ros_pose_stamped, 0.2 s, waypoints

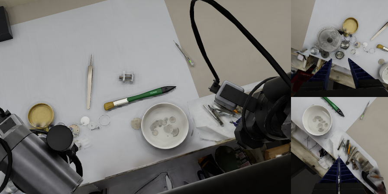R 279 -227 52, 23 22 -95, 69 -73 0, 6. L 310 173 59, 24 11 -97, 42 -91 0, 56. Camera 140 23 884, 29 -9 -95, -29 -96 0
right_pose: {position: {x: 0.2788, y: -0.2273, z: 0.0522}, orientation: {x: -0.917, y: -0.364, z: -0.150, w: 0.059}}
right_gripper: {position: 0.0061}
left_pose: {position: {x: 0.3095, y: 0.1727, z: 0.0591}, orientation: {x: -0.968, y: -0.216, z: -0.128, w: 0.027}}
left_gripper: {position: 0.0556}

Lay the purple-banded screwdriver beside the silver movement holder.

right_pose: {position: {x: 0.2805, y: -0.2266, z: 0.0541}, orientation: {x: -0.918, y: -0.361, z: -0.153, w: 0.061}}
right_gripper: {position: 0.0000}
left_pose: {position: {x: 0.3096, y: 0.1724, z: 0.0591}, orientation: {x: -0.968, y: -0.215, z: -0.128, w: 0.026}}
left_gripper: {position: 0.0565}
